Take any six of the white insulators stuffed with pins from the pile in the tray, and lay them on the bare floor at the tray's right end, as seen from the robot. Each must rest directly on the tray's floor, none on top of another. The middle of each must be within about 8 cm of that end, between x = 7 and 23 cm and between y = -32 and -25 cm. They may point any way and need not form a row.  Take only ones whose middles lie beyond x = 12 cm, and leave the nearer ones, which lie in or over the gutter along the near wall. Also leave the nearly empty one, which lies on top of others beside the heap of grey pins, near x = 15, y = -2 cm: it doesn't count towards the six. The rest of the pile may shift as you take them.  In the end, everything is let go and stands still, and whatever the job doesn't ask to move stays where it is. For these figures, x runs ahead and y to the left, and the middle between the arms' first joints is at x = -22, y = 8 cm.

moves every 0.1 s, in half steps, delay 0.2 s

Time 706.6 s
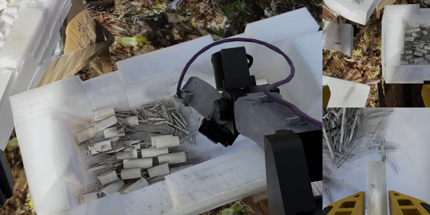C565 R531707340496595531559477577021 L440629287484588545594499535093

R566434604560530496490
R559434599558528495490
R567436601559530494490
R571436602559530494490
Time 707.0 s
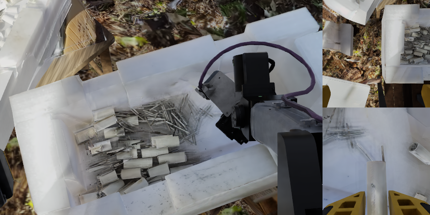C565 R542707343505591541569467565021 L440629287484588545594499535093

R566438598556528495490
R566452598555528492490
R558468592551528492490
R555478589549526492490
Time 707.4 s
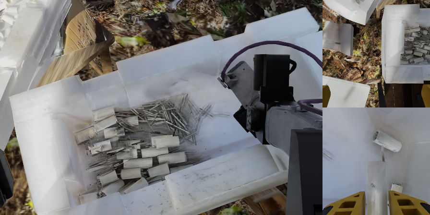C565 R553705349516585550575457549021 L440629287484588545594499535093

R544480583543520494490
R532476580543516494490
R522472578543510496490
R518470574541508495490
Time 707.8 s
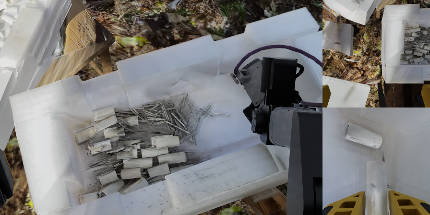C565 R560710352525581553579451538021 L440629287484588545594499535093

R515468569538506496490
R514468566536506497490
R514470566534504496490
R513472564533504498490
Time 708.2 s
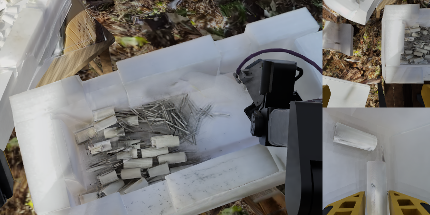C565 R562712354527579555579449533021 L440629287484588545594499535093

R514470562533502498490
R511462563533502498490
R508458561533500498490
R506458561531500498490
